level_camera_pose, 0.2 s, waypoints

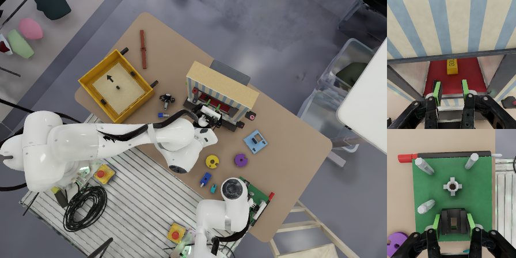R 206 1201 -144, 23 96 -18, -59 -1 -81, 45. L 81 1076 253, 41 44 80, 89 0 -46, 36. Camera 1267, 0 99 14, 100 0 0
R551800214523596482441499419045 L520769313541544580589500454036

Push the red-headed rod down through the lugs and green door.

R551800214523596482441499420005
